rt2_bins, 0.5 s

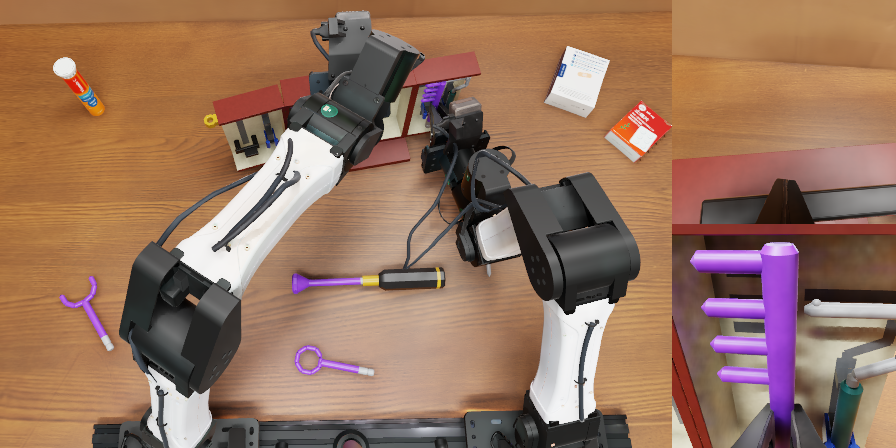R 502 -139 98, 96 25 -10, 25 -97 0, 10. L 487 13 230, 78 6 -63, 7 -100 0, 0. Camera 31 36 919, 32 -1 -95, -3 -100 0

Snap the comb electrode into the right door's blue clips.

0 137 130 127 128 128 128 255 128 128 128 128 127 128 255
